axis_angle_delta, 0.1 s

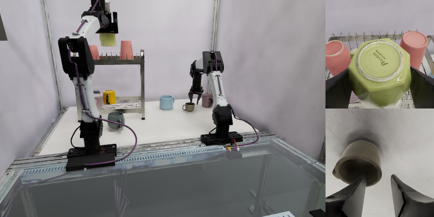R 434 -330 68, 14 -4 -99, -53 -85 -5, 38. L 385 212 524, 99 -16 -1, -16 -99 -1, 75. Camera -824 188 469, 92 -22 -31, -23 -97 0

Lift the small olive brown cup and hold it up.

right position: 0.5 -0.1 -1.4; rotation: 0.03 -0.94 0.35 1.2; gripper: 3.9
left position: 2.5 -0.1 2.5; rotation: -0.29 -0.94 -0.19 5.4; gripper: 3.5
